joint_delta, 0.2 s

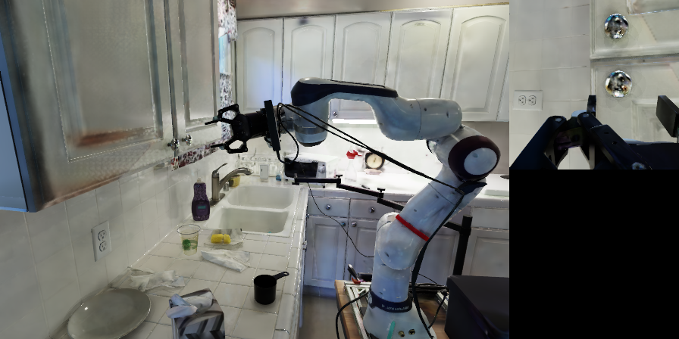R joints -18 -36 19 -128 83 156 21, 567 69 732, 92 33 -19, 21 -4 98, 59. Camera 374 864 826, 8 -97 -23, -100 -8 0

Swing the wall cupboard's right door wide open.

R501540514529509518501499
